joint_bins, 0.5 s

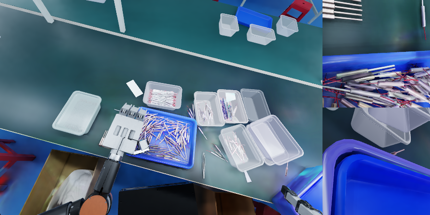R joints 82 -77 20 99 -109 -129 -70, 226 -482 144, 57 -2 -82, -1 100 -4, 141, tips -102 -34 150, -164 -200 127, -135 -219 125, -105 -237 123. L joints -127 -90 -7 74 -127 56 -91, 486 94 65, 6 7 -100, 98 19 7, 72, tips -101 55 141, -117 143 143, -88 157 142, -58 168 138. Camera 348 62 631, 41 -12 -90, -9 -99 10

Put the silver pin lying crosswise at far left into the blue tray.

128 128 128 128 128 128 128 254 128 128 128 128 128 128 128 128 128 128 128 128 96 156 107 105 88 70 123 152 128 126 129 124 134 128 125 134 129 125 134 129
